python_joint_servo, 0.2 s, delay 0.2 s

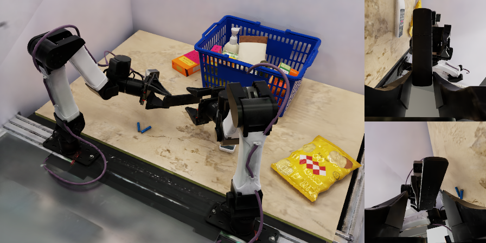R joints 36 98 28 59 -19 94, 290 11 135, 56 81 -17, -21 -6 -97, 70. L joints -14 86 20 50 55 -89, 244 77 138, 33 -93 -16, 27 -8 96, 38. Camera -598 -443 950, 65 35 -68, 48 -88 0
right.servo_j([0.627, 1.704, 0.497, 1.036, -0.333, 1.646])
right.gripper.move(0.070)
left.servo_j([-0.253, 1.509, 0.343, 0.875, 0.959, -1.545])
left.gripper.move(0.038)

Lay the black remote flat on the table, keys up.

right.servo_j([0.641, 1.725, 0.548, 1.112, -0.327, 1.653])
left.servo_j([-0.242, 1.490, 0.354, 1.016, 0.974, -1.575])
left.gripper.move(0.000)
